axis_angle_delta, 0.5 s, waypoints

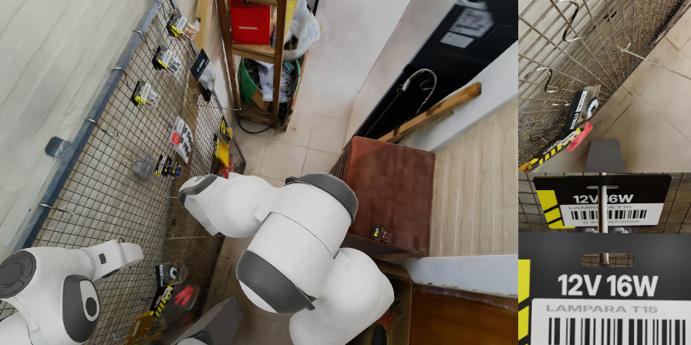R 412 -81 253, 21 28 -94, 80 -61 -1, 41. L 321 233 501, -2 0 -100, 1 -100 0, 78. Camera 169 -118 1219, 29 -13 -95, -44 -90 -2

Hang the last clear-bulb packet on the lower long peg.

right position: 0.1 0.1 -0.8; rotation: -0.21 -0.29 0.93 0.7; gripper: 3.7
